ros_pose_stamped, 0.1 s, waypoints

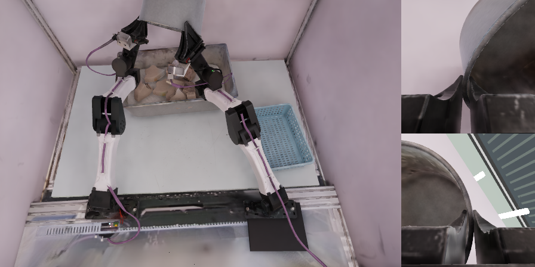R 520 15 436, 18 51 84, -64 -59 49, 8. L 641 176 386, 46 -39 80, -42 -89 -19, 7. Camera -158 -29 966, 46 -1 -89, -1 -100 1
right_pose: {position: {x: 0.5197, y: 0.0149, z: 0.4360}, orientation: {x: -0.010, y: 0.281, z: 0.890, w: 0.358}}
right_gripper: {position: 0.0079}
left_pose: {position: {x: 0.6407, y: 0.1765, z: 0.3859}, orientation: {x: 0.274, y: -0.154, z: 0.933, w: 0.177}}
left_gripper: {position: 0.0068}

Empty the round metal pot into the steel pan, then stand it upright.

right_pose: {position: {x: 0.5150, y: 0.0307, z: 0.4316}, orientation: {x: -0.040, y: 0.307, z: 0.888, w: 0.339}}
right_gripper: {position: 0.0000}
left_pose: {position: {x: 0.6429, y: 0.1856, z: 0.3798}, orientation: {x: 0.263, y: -0.128, z: 0.941, w: 0.172}}
left_gripper: {position: 0.0000}
